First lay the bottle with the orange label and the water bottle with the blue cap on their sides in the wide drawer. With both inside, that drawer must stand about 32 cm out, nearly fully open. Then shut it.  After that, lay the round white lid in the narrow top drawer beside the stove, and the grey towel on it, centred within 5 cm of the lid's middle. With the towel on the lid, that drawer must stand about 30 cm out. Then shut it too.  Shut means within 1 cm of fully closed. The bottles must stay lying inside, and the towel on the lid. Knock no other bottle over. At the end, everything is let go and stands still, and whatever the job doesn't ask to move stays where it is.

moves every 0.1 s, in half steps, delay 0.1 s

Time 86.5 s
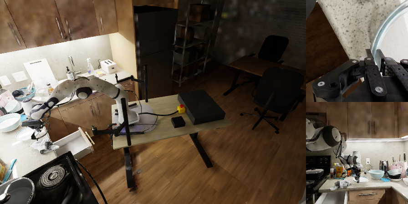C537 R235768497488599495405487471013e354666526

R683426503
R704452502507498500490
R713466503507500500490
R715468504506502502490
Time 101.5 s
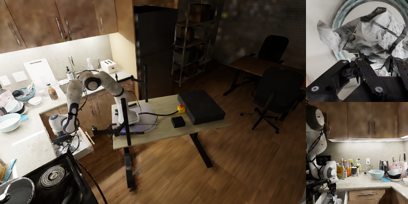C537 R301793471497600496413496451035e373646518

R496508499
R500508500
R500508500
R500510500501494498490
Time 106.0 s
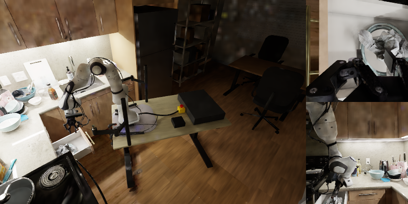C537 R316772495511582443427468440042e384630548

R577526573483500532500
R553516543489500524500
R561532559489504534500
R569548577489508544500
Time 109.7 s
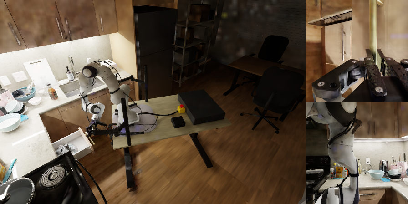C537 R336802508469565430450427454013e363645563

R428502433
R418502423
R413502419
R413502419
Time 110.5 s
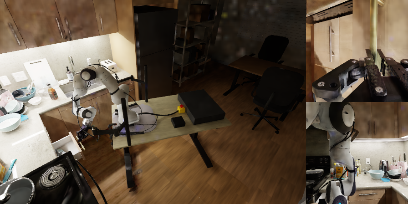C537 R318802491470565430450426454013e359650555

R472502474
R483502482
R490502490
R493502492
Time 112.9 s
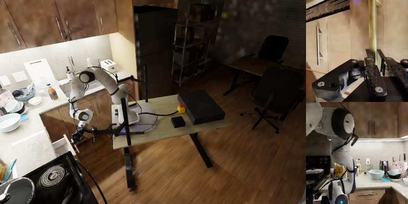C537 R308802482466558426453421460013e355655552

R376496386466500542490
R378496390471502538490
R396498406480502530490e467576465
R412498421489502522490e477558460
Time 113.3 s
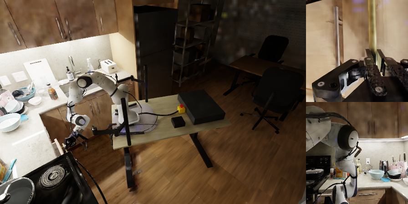C537 R292802468459539418467409473013e348667551

R430498437494502515490
R445498451497502510490
R457498460500504507490
R464500468501504506490
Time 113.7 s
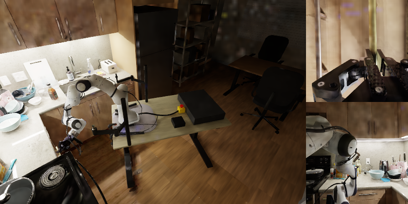C537 R283802460457533416473407477013e345673547

R472500474
R478500479
R484500485
R488500489
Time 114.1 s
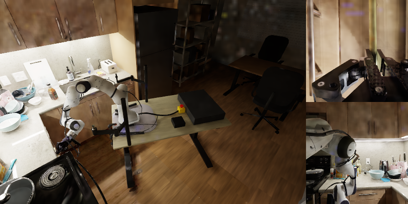C537 R280802457457533416474406477013e345675545

R492500491
R493500492
R493500492
R493500492
R493500492
R493500492
R493500492
R493500492
R493500492
R493500492
R493500492
R497498498502502501490
R500498500500500500490
R502498501500500500521
R502498501500500500521
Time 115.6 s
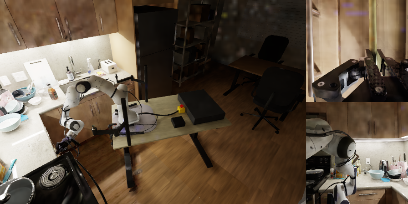C537 R280802457457532416474406477013e345675545

R502498501500500500521
R496492502500500503513
R498478516499500504505
R501468531
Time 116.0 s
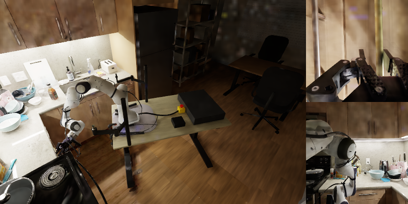C537 R281804457457533416472407477034e344676545

R522454567501500506508
R542440600501500506508
R559428627499500504518
R571416639498500506512
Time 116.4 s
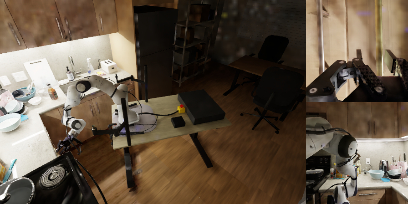C537 R283803464457534416471407477043e345673549

R563420615498500506516
R556428588498498506507
R541440549500498507506
R530452520500496507500
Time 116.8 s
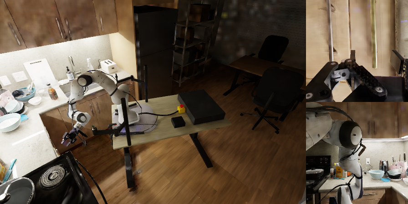C537 R290798480456534417470407477060e349664557

R521460506500496507500
R513464502500496507500
R510468503498498506500
R510468503498498506500
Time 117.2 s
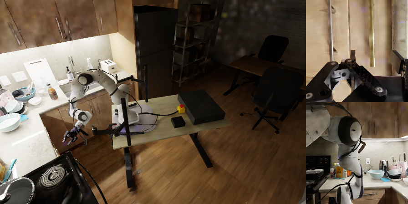C537 R292796482457534417471407477060e351661558

R509472504500498507500
R505480506
R502488507
R501496506
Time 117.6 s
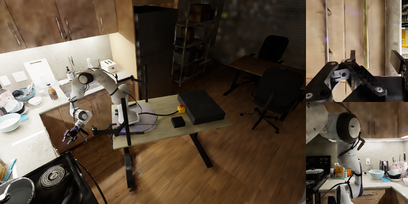C537 R293792481457533416473406477060e352659558

R499502504
R499506502
R497506500
R497506498
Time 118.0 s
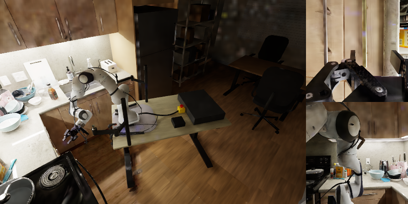C537 R293791482457533416474406477060e353658558

R497506498
R497506498
R497506498
R497506498
R497506498
R495504496
R494502498
R494502498
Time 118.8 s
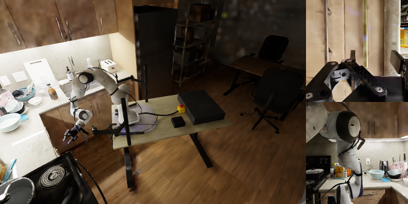C537 R293792482457533416474406477060e353658558

hold
hold
hold
hold
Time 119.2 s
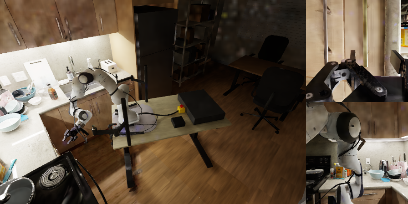C537 R293792482456532416474406477060e352659558

hold
hold
hold
hold
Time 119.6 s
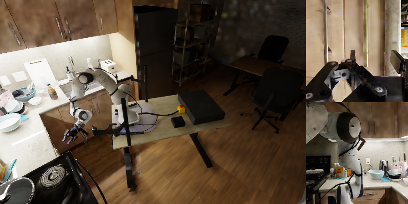C537 R293792482456532416474406477060e352659558

hold
hold
hold
hold
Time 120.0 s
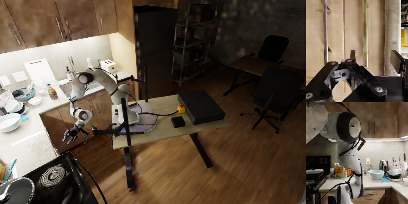C537 R293792482456532416474406477060e352659558

hold
hold
hold
hold
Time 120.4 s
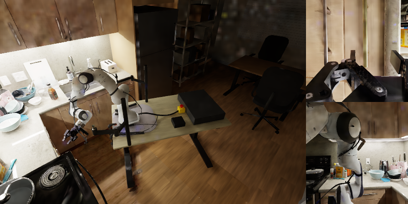C537 R293792482456532416474406477060e352659558

done
